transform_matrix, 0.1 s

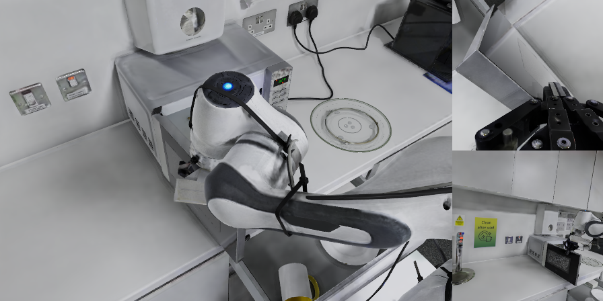R 431 252 238, 28 -2 -96, 55 82 14, 1. Camera -6 468 869, 58 -35 -73, -52 -86 0
matrix: -0.787 0.549 0.281 0.431 0.566 0.824 -0.024 0.252 -0.245 0.140 -0.959 0.238; gripper: 0.001

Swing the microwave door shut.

matrix: -0.803 0.537 0.260 0.423 0.558 0.830 0.007 0.217 -0.212 0.151 -0.966 0.238
